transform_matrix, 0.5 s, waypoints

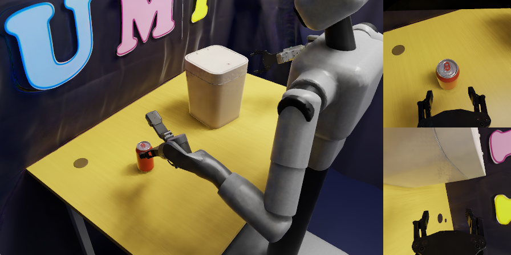R 438 -385 222, 82 46 -35, 45 -14 88, 72. L 460 290 143, 75 -25 -61, -32 -95 1, 71. Camera -201 900 956, 48 -62 -62, -79 -62 0
right matrix: -0.360 0.454 0.815 0.438 0.876 -0.136 0.462 -0.385 0.321 0.881 -0.349 0.222; gripper: 0.072
left matrix: 0.584 -0.316 0.748 0.460 -0.187 -0.949 -0.255 0.290 0.790 0.009 -0.613 0.143; gripper: 0.071

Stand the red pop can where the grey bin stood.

left matrix: 0.583 -0.315 0.749 0.455 -0.188 -0.949 -0.253 0.292 0.790 0.006 -0.613 0.146; gripper: 0.072
